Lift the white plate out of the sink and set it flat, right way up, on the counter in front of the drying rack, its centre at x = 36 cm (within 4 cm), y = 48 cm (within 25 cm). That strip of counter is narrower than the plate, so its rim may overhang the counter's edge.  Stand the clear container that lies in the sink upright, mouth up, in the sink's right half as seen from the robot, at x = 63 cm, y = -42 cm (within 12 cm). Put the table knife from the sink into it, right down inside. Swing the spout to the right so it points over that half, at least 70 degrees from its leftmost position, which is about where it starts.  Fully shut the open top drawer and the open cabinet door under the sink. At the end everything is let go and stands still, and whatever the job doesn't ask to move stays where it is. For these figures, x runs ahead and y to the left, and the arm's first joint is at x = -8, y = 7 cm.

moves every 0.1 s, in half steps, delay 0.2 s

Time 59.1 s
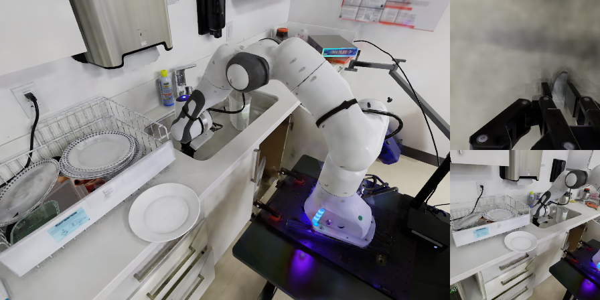C540 R457706473498600499444498417019e524562418

R487518500499500502486
R489518501499500502486
R489518501
R489518501
R489518501
R489518501
R489492501
R491466504
R495432503
R499400504
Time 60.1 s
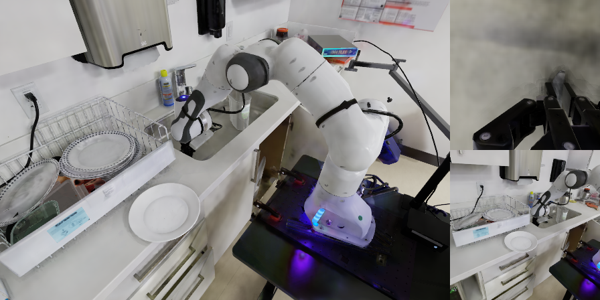C540 R456706473498600500444498417015e524562418

R506380500
R516370496
R524402490
R527438487
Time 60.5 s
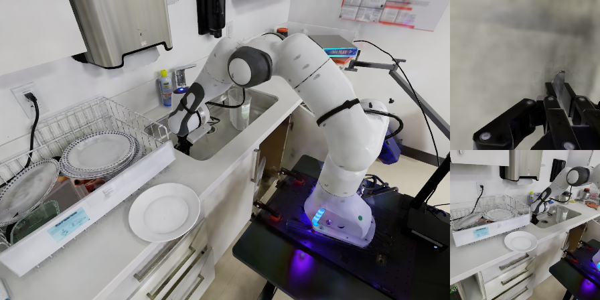C540 R452694476496600501444498417015e526557416

R527468485
R525486486
R522490488
R517488490
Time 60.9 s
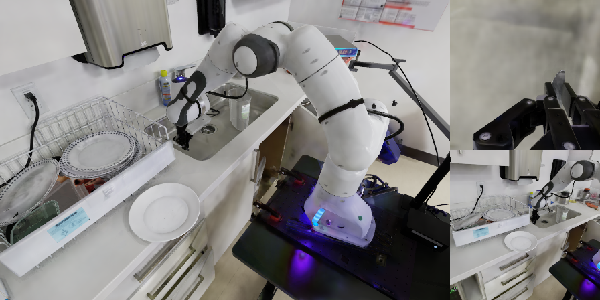C540 R453687476496600500444498417015e528551415

R514486494
R510486495
R507488496
R503494497
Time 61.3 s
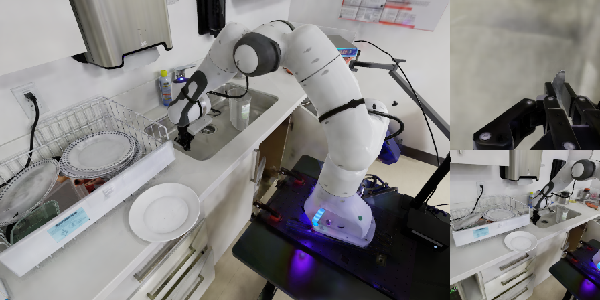C540 R455687475497600499444498417015e529550415

hold
R498504499
R498506501
R496504501
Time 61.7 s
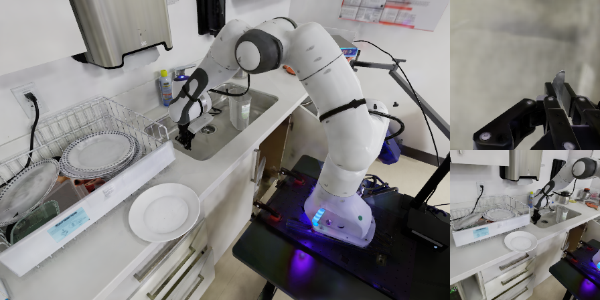C540 R456686474497600499444498417015e530548414

R495504503
R495504503
R495504503
R495504503
R495504503
R513480512502496492490
R529458523503490484490
R553424538506484473490
R571394548508480465490
R582372553511478462490
